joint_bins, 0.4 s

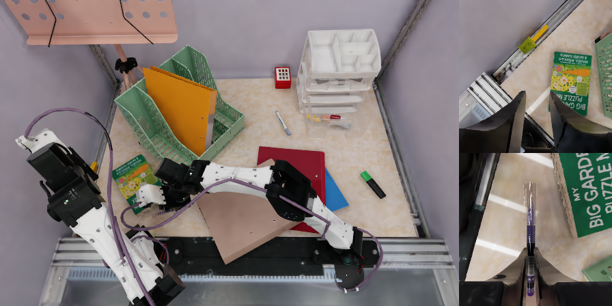R joints 72 134 112 -37 -20 -33, 132 232 57, -18 58 -79, 94 33 2, 10. L joints 43 41 67 -61 -2 -1, 139 440 288, 58 57 -58, 70 -71 0, 30. Camera -169 13 937, 50 4 -87, 1 -100 -4

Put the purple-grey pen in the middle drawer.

116 103 105 127 127 123 0 128 128 128 128 128 128 82
